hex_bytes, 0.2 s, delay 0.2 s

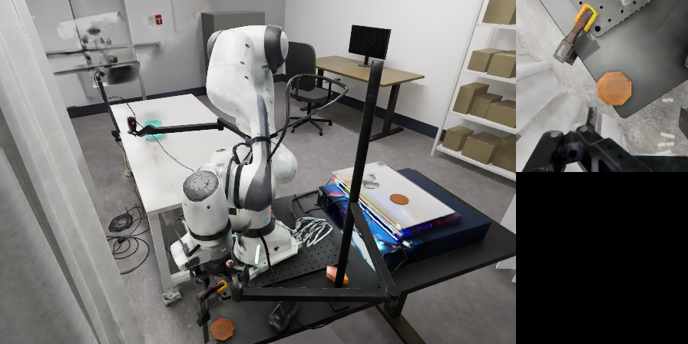R -89 661 532, 5 99 12, 97 -2 -25, 79. Camera 836, 0 51 86, 100 0 0

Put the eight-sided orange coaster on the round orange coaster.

7C07FD8B27FE80B7F3182
